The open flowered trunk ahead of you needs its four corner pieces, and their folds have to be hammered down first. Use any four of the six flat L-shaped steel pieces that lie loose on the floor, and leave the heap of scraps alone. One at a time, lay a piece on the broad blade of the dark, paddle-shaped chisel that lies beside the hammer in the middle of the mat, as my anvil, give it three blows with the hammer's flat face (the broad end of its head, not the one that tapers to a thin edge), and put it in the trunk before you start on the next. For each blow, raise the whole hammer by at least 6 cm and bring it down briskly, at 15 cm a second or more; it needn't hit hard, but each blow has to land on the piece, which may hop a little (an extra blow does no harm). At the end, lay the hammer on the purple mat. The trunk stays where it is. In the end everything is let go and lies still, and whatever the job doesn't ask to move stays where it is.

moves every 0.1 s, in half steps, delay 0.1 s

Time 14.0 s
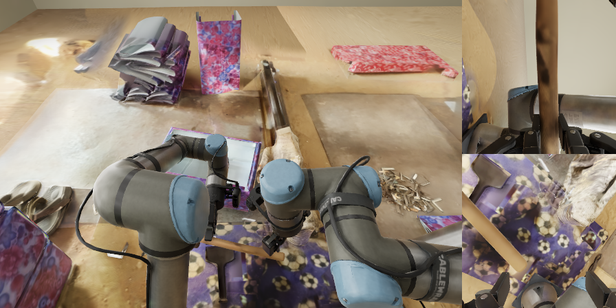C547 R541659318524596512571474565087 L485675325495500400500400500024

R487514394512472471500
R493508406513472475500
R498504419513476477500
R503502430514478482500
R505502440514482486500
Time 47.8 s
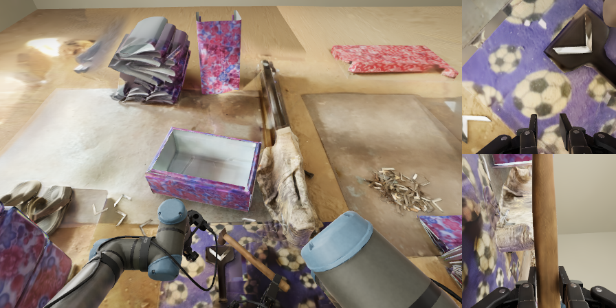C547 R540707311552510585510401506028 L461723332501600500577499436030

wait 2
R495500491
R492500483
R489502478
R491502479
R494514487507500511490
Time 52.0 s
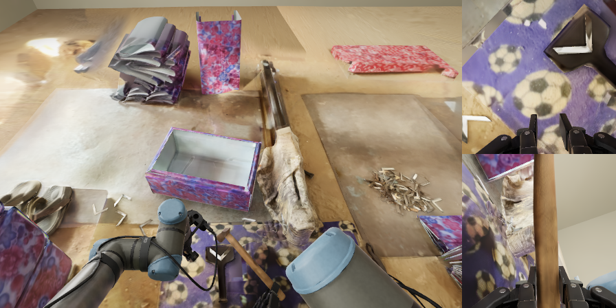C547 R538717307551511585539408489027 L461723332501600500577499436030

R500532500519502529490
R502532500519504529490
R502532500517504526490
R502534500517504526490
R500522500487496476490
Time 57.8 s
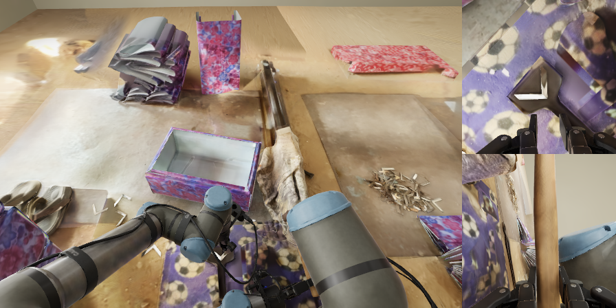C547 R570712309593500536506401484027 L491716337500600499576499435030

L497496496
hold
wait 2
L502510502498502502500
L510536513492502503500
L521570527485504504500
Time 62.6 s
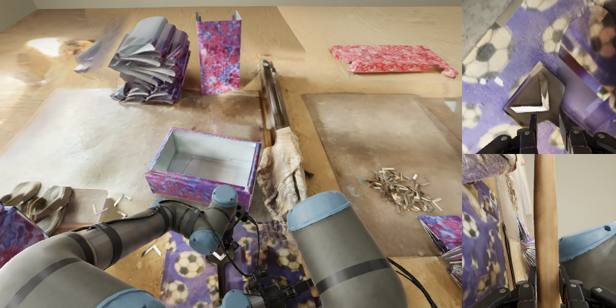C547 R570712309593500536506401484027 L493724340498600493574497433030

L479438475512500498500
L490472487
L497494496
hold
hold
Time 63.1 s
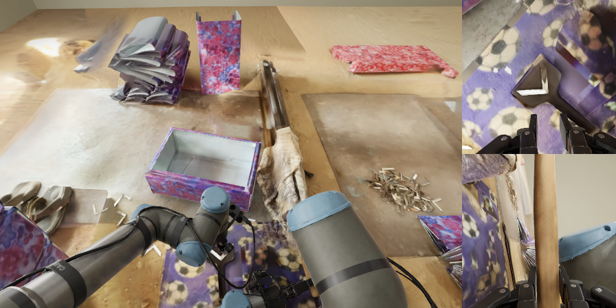C547 R570712309593500536506401484027 L490714336500600500574500432030

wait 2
L503510504498500500500
L512536516492500501500
L523572529485500504500
L530600536481500506500
L530614532481500508500
L525606523483500506500
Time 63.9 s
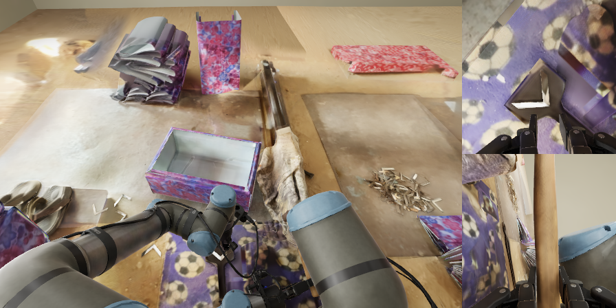C547 R570712309593500536506401484027 L494728341497599490574496432030

L519576512487500504500
L509536505
L506508503
hold
hold
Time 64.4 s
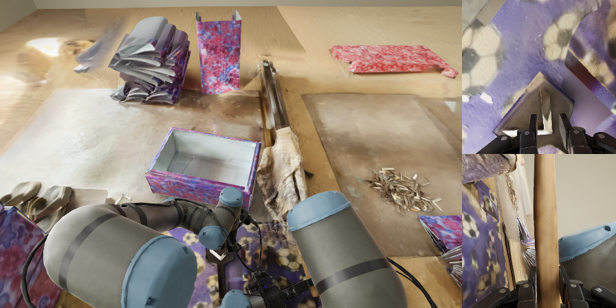C547 R570712309593500536506401484027 L496740343494598483574493433030

hold
L500486500502500498500
L493454495508500497500
L482414486515502494500
L473388476519502492500
L469386470521500493500
L472406468519500494500
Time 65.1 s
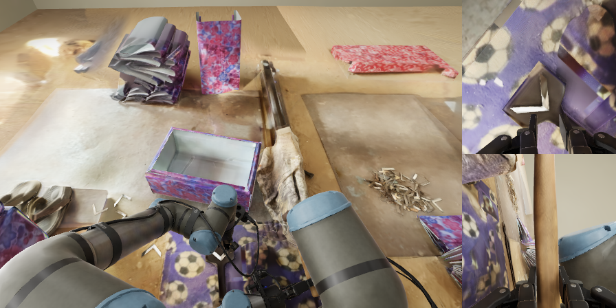C547 R570712309593500536506401484027 L493724340498600493573496432030

L479440475512500498500
L488474486
L495494495
hold
hold
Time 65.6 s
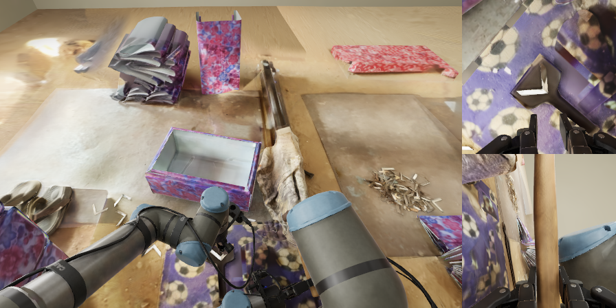C547 R570712309593500536506401484027 L490714336500600500573500432030

hold
L501510504
L512536516494500501500
L523572529485498504500
L532602534479498505500
L531614530479498507500
L528608522483498506500
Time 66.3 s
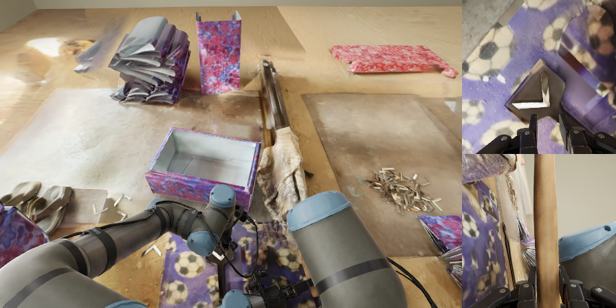C547 R570712309593500536506401484027 L494731341497599489574495433030

L519576512487498504500
L509536505
L504508502
hold
hold
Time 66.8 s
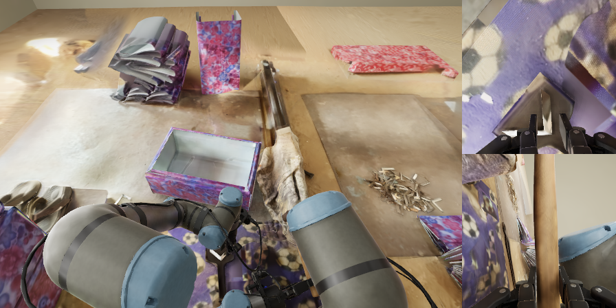C547 R570712309593500536506401484027 L496740343495598483574493434030

hold
L498488500502500500500
L493454495508500497500
L483412488515502496500
L473386474519502492500
L468386468521500495500
L470406466519500494500
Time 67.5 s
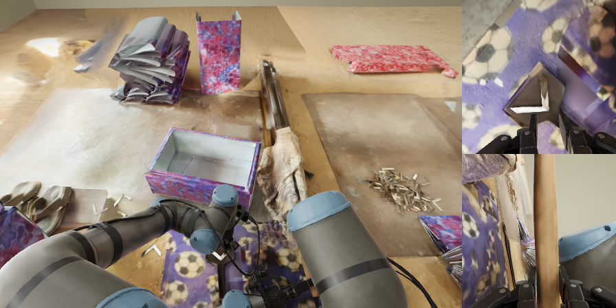C547 R570712309593500536506401484027 L493724340498600492574496432030

L479440475512500498500
L489474489506500499500
L496496498
hold
hold
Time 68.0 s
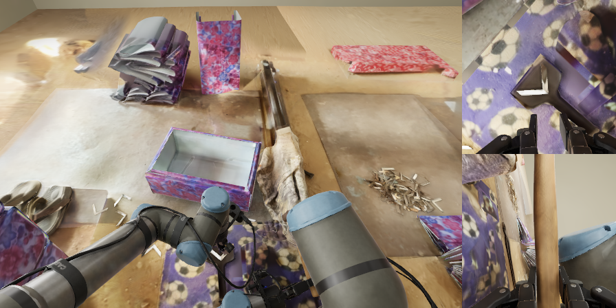C547 R570712309593500536506401484027 L490714336500600500574500433030

hold
L502510502498500500500
L510538515492500501500
L521576527485500504500
L528606534481500506500
L529620528481500508500
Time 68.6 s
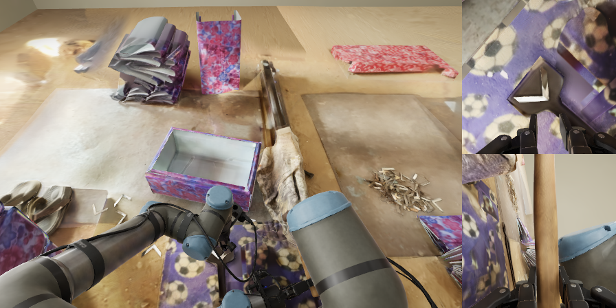C547 R570712309593500536506401484027 L492723339498600494574497433030

L524614521481500506500
L517582512487500504500
L507538505494500501500
L504508502
hold
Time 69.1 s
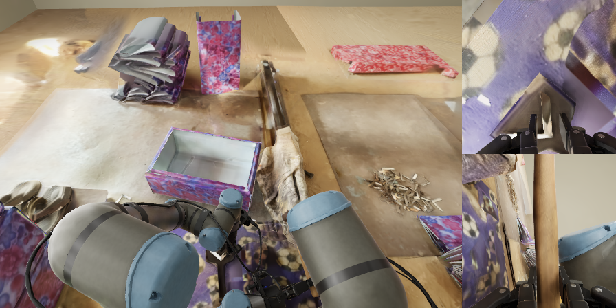C547 R570712309593500536506401484027 L496742342495598483574493433030

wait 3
L500502500
L500506500
L500508498
L498508498
L498506498
L498506498
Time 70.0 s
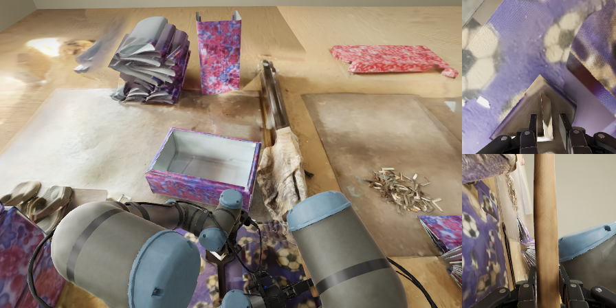C547 R570712309593500536506401484027 L497743343495598484574493433030

L498506498
L498506498
L498506498
L498506498
L498508498
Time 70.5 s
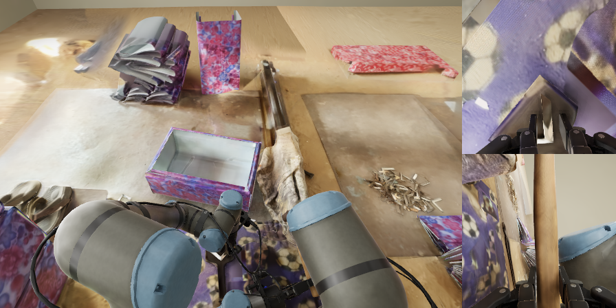C547 R570712309593500536506401484027 L496744343495598484574493433030

L498506498
L498506498
L498506498
L498506498
L498504498
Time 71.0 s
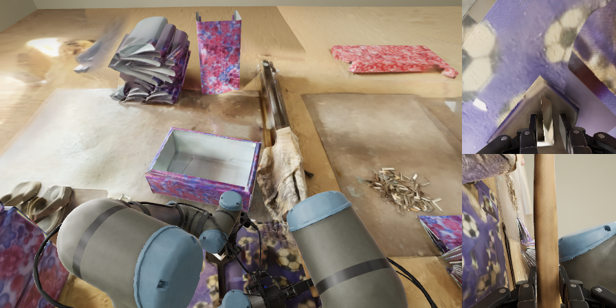C547 R570712309593500536506401484027 L496745342495599484574493433030

hold
hold
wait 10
L498502498500498500470
L498502498500498500470
L498502498500500500472
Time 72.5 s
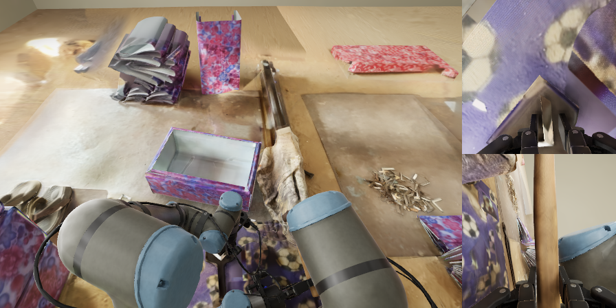C547 R570712309593500536506401484027 L497745342495599484574493433020

L500500500500500500489
L500500500500500500489
L500496498500500500489
L500496498
hold
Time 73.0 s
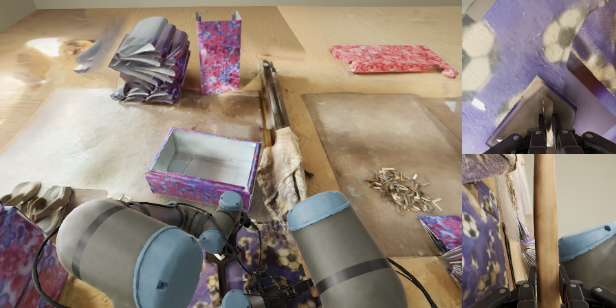C547 R570712309593500536506401484027 L497745342495599483574492433011

L500488502
L500478504
L501470506
L501470506
L499470506
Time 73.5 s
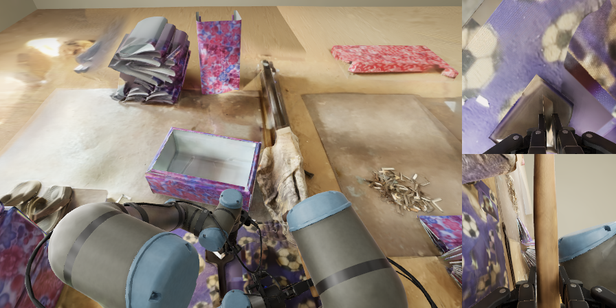C547 R570712309593500536506401484027 L497741342495599483574492433011

L499468508
L499480506
L500490504
hold
hold
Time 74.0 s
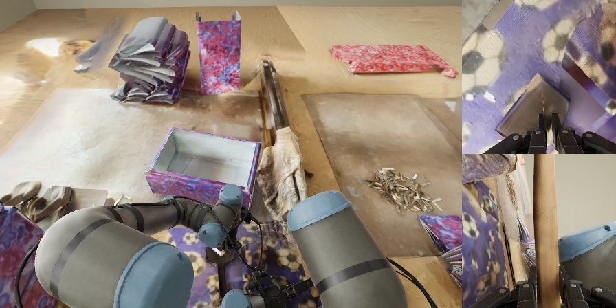C547 R570712309593500536506401484027 L497737343495599484574492433011

L499490506
L497464522500508500490
L497424542500518498490
L491382559500528496490
L484348563501532494490
L475320555501536492490
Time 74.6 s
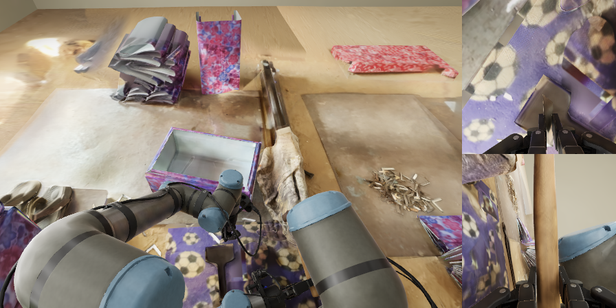C547 R570712309593500536506401484027 L496718353495599484563491423011

L467300540501540492490
L457290521501540492490
L451292502501540494490
L450308482501536494490
L455336470500532496490
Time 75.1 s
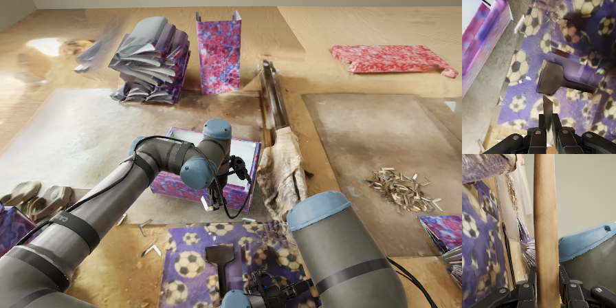C547 R570712309593500536506401484027 L487676357496599486538488408011

L464374467500524496490
L477422477500516498490
L489466489500506498490
L498492498
hold
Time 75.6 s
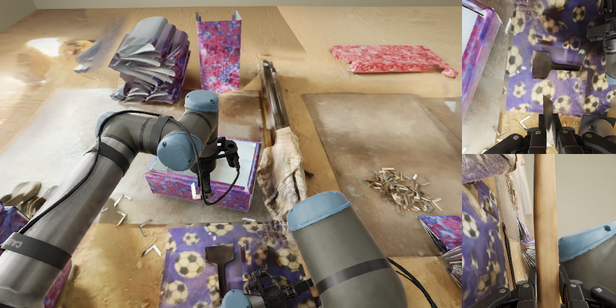C547 R570712309593500536506401484027 L481655352496599486524487404011

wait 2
L499504512
L498518548502506498490
L498542600502512496490
L491570652505518495490
L481600689505520495490
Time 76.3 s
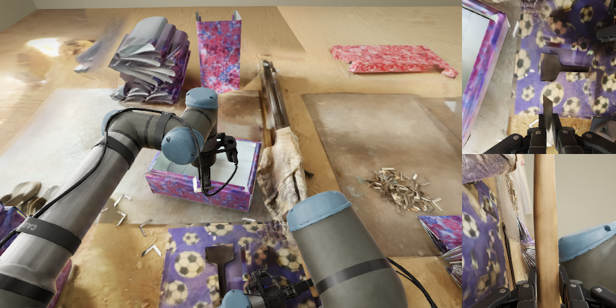C547 R570712309593500536506401484027 L481659364497599488519488403011

L465628713505524495490
L450654724507528495490
L434678722507530495490
L418698709509530495490
L408708688506528497490
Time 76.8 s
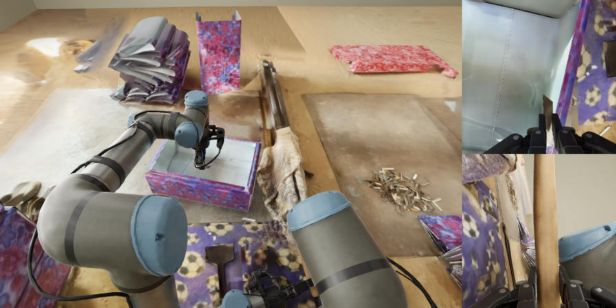C547 R570712309593500536506401484027 L471692413499600493498493400011

L404706657506526497490
L408694626506524499490
L416668592506520499490
L436632563504516500490
L459584537502510500490
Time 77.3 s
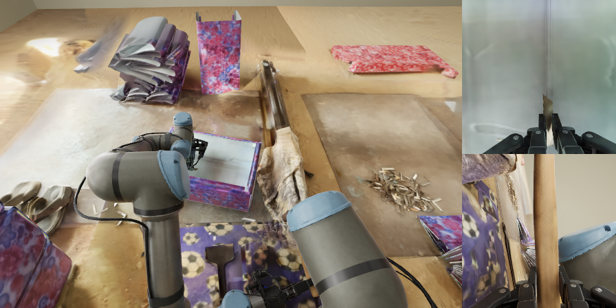C547 R570712309593500536506401484027 L450736444500600499479499402011

L482538516
L494510503
hold
hold
hold
L500500500500500500519
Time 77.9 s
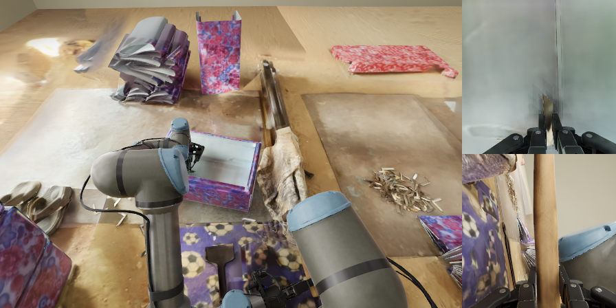C547 R570712309593500536506401484027 L447743447500600500476500403011

L500500498500500500519
L500500500500500500519
L500500500500500500508
hold
hold
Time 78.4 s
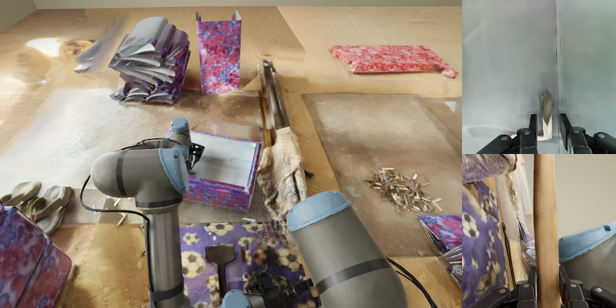C547 R570712309593500536506401484027 L447743447500600500476500403030

hold
L496486498500496500500
L484450486500484500500
L469398470500468500500
L456352448500452500500
L449320427502440500500
L445306407502432502500
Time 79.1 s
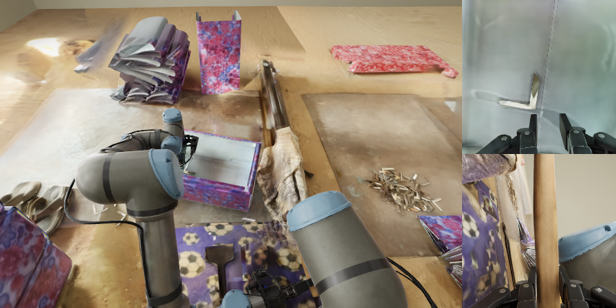C547 R570712309593500536506401484027 L441723441500600500498500400030

L449306389502428502500
L455320376500430500500
L463340373502434500500
L474370382502442500500
L484404405500454502500
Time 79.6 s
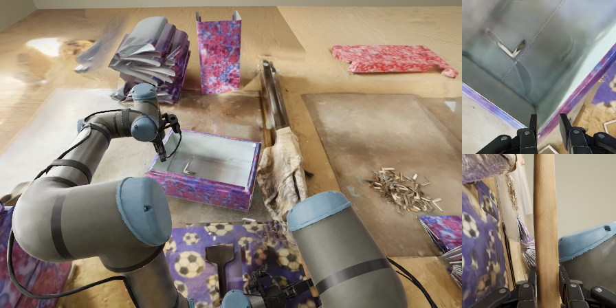C547 R570712309593500536506401484027 L430681415499600501550501414030

L492444436500472500500
L496478471500488500500
L499498492
hold
hold
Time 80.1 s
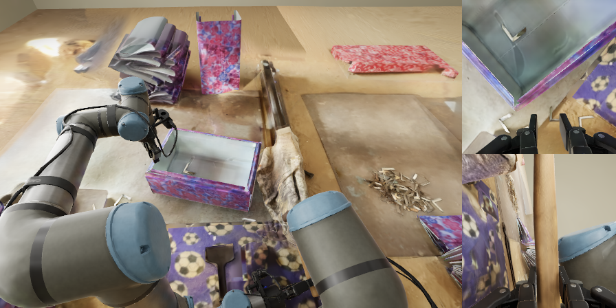C547 R570712309593500536506401484027 L428671405499600501564502423030

hold
L500508498500498500500
L497520496500490500500
L491538491500480500500
L484558486500470498500
L480576479500462498500
L479590471500454498500
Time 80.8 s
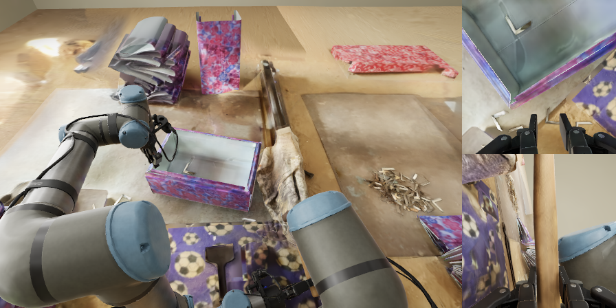C547 R570712309593500536506401484027 L426679403499600501574501433030

L479600461500448500500
L478610451500442498500
L479616443500438498500
L484616434500434498500
L487616424500430500500
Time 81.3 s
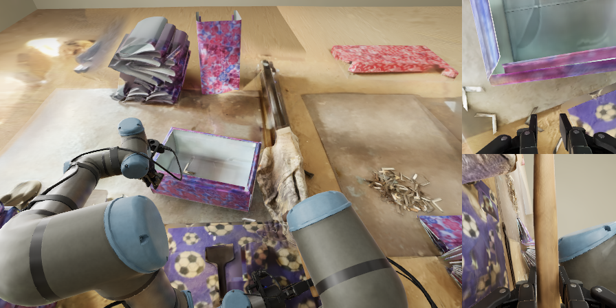C547 R570712309593500536506401484027 L421704392500600501596500472030

L492614414500430500500
L497608409500430500500
L502598403500432498500
L508588402500434498500
L512578405500438500500
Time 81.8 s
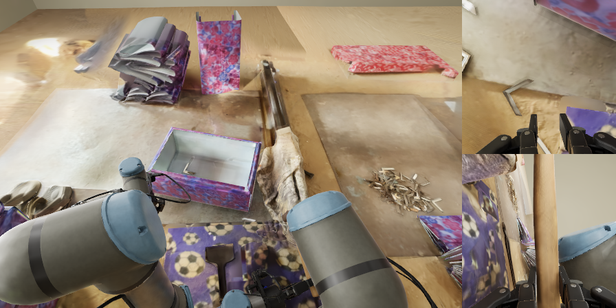C547 R570712309593500536506401484027 L420729372500600501596500527030

L515568411500444500500
L514556417500448500500
L515546425500456500500
L516534439498464500500
L512524455500474500500
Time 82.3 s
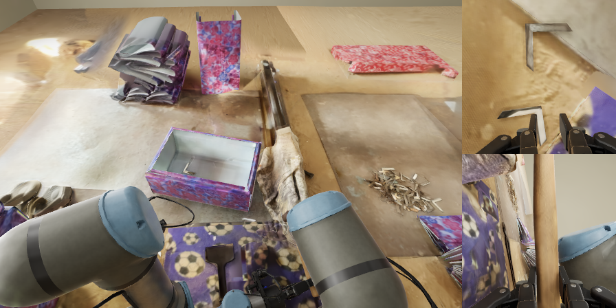C547 R570712309593500536506401484027 L424743352500600500577500564030

L507514473500484500500
L504506486500492500500
hold
hold
hold
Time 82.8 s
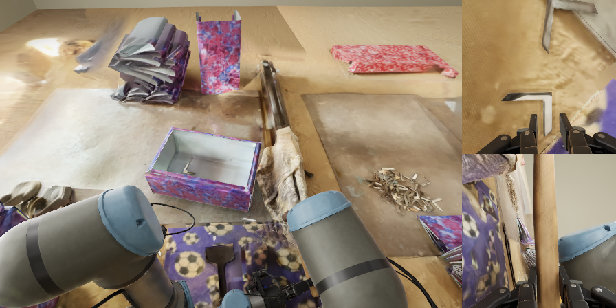C547 R570712309593500536506401484027 L425746347500600500570500572030

hold
L500504500
L502506500
L502510500500498500500
L502508500
L502508500
L502508500500498500500
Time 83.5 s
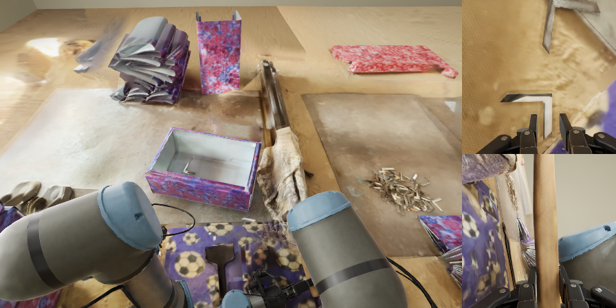C547 R570712309593500536506401484027 L425747348500600500569500572030

L502506498
L502506498
L502506500
L502506500
L502506500
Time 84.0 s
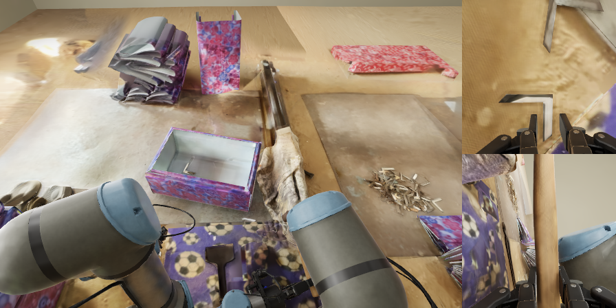C547 R570712309593500536506401484027 L425748348500600500568500573030

L502506498
L502508500
L502506498
L500506500
L500506500
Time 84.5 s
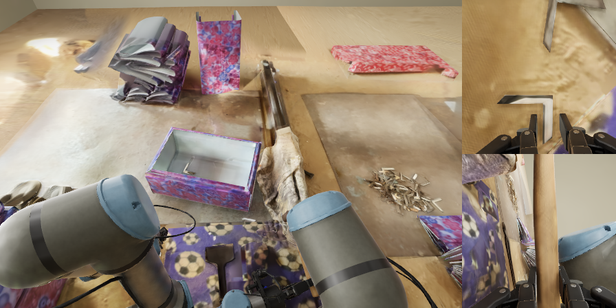C547 R570712309593500536506401484027 L425750348500600500568500573030

L500506500
hold
hold
hold
hold
L500500500500500500470
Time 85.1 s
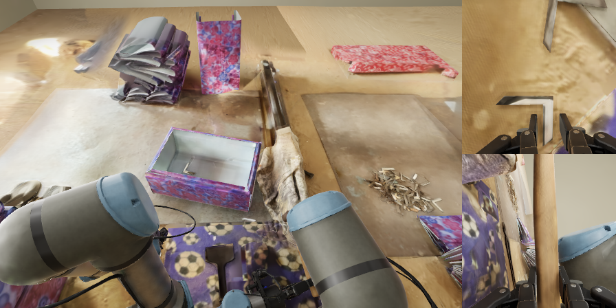C547 R570712309593500536506401484027 L425750348500600500568500573030

L500500500500500500470
L500500500500500500473
L502500500500500500489
L500488500500500500489
L500476500500500500489
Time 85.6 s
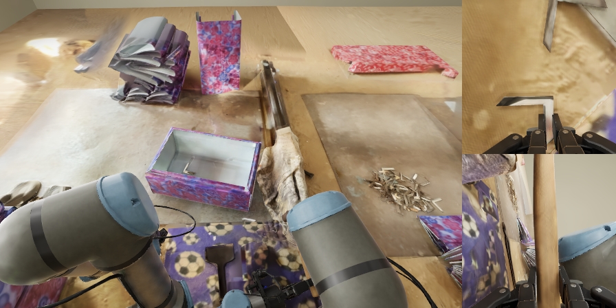C547 R570712309593500536506401484027 L425750347500600500568500573012

L500468502
L500468502
L500466502
L500466502
L498478504
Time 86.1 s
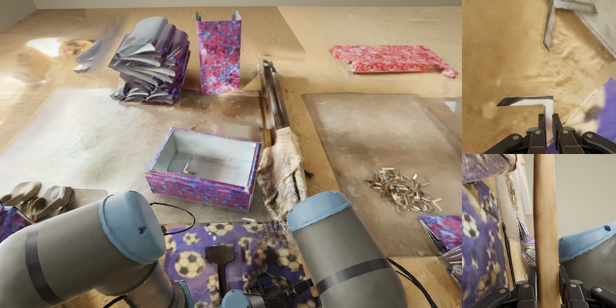C547 R570712309593500536506401484027 L426744347500600500568500573012

L500490504
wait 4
L502498500500502500490
L506498499500512500490
L514494498498526500490
L525492497498540498490
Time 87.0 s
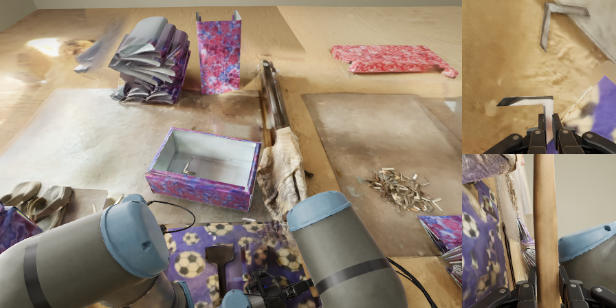C547 R570712309593500536506401484027 L426741347500600500571500570012

L533488496498550498490
L537488495498558498490
L541486493496566498490
L544484489496572498490
L546482488496576498490
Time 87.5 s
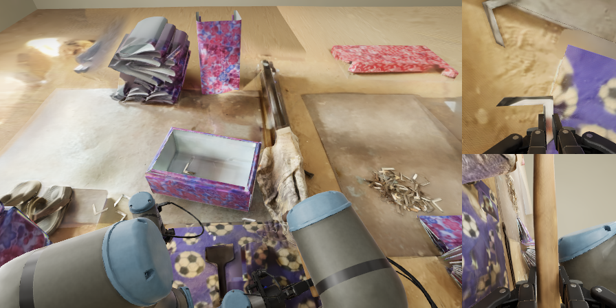C547 R570712309593500536506401484027 L434739346501600497595500533012

L546482486496578498490
L546482486496578498490
L544482483497576496490
L541482481495572495490
L536484482495566495490
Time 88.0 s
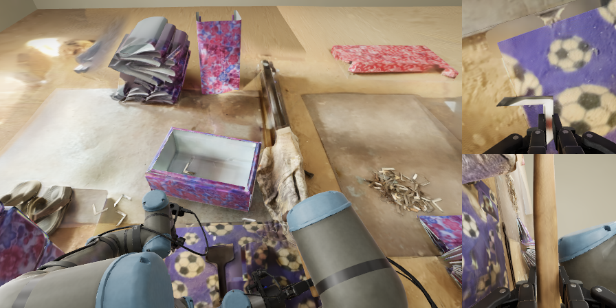C547 R570712309593500536506401484027 L445735343501600493596497472012

L532486484496558498490
L526488485498548498490
L520492488498536498490
L511494493498522498490
L504498499498508500490
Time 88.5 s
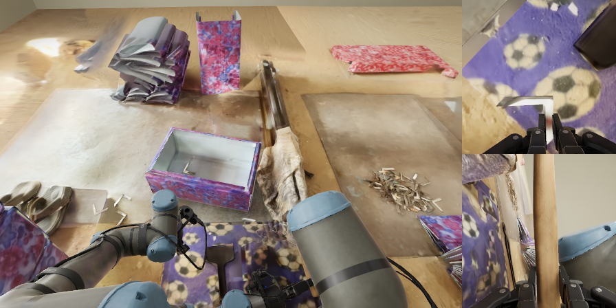C547 R570712309593500536506401484027 L452732339501599490576493436012

hold
hold
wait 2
L502500500500504500490
L510502501500516498490
L521504507499532496490
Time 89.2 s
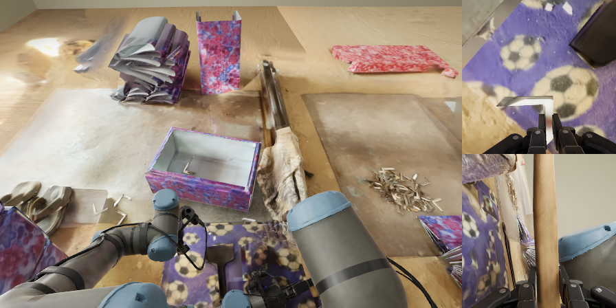C547 R570712309593500536506401484027 L452732339500599489574493433012

L535506510499548496490
L545508512497560494490
L553512511497570494490
L559514511497578492490
L567516508497584492490
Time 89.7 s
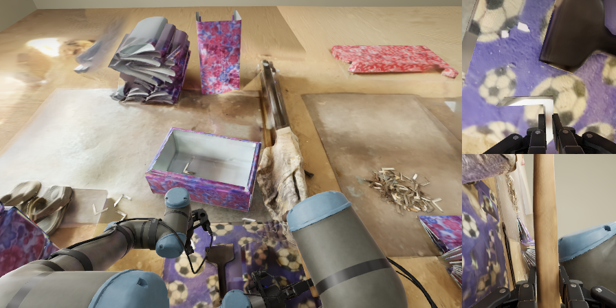C547 R570712309593500536506401484027 L463734341499599487533488406012

L570518505495586491490
L570520501495584491490
L569520498495582491490
L565520496495576491490
L559520495495568493490
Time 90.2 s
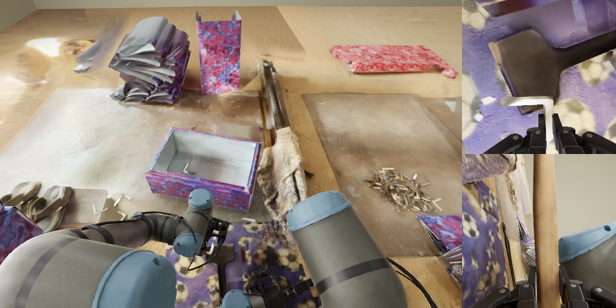C547 R570712309593500536506401484027 L477738341497599485473484405012

L549518494497556494490
L539514495497544496490
L525508497499526496490
L512504499498512498490
hold
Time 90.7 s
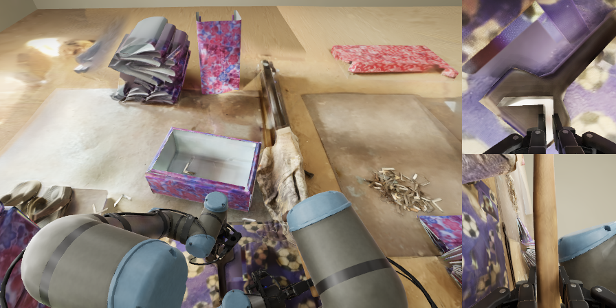C547 R570712309593500536506401484027 L486741340495598483440484422012

hold
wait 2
L500502498
L502504498
L502506498
L500504498
